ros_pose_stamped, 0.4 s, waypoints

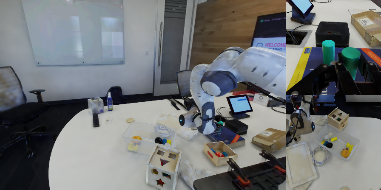R 557 -194 116, 5 -96 -27, -100 -6 1, 29. Camera -149 614 669, 89 -29 -34, -30 -95 2
pose: {position: {x: 0.5571, y: -0.1937, z: 0.1160}, orientation: {x: 0.582, y: -0.546, z: 0.436, w: 0.415}}
gripper: {position: 0.0291}

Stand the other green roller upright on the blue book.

pose: {position: {x: 0.5584, y: -0.1984, z: 0.1201}, orientation: {x: 0.589, y: -0.539, z: 0.444, w: 0.407}}
gripper: {position: 0.0000}
